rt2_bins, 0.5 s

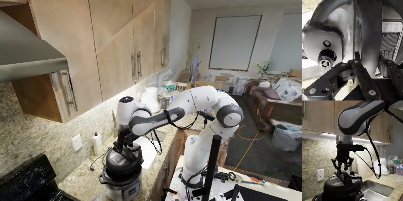R 402 129 471, 17 -5 -98, 27 96 0, 29. Camera -11 709 1081, 34 -86 -39, -93 -37 0

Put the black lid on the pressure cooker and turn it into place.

0 127 144 127 128 128 130 255
